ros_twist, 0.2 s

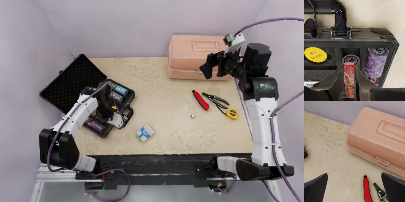R 374 -240 394, 85 39 -37, 42 -91 0, 90. L 258 256 104, -8 -11 -99, -86 51 1, 16. Camera -83 7 925, 47 0 -88, -1 -100 -1

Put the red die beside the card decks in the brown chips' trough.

right_twist: {linear: {x: 0.000, y: 0.000, z: 0.000}, angular: {x: 0.00, y: 0.00, z: 0.00}}
right_gripper: {position: 0.090}
left_twist: {linear: {x: -0.009, y: 0.010, z: -0.067}, angular: {x: 0.00, y: 0.00, z: 0.00}}
left_gripper: {position: 0.000}
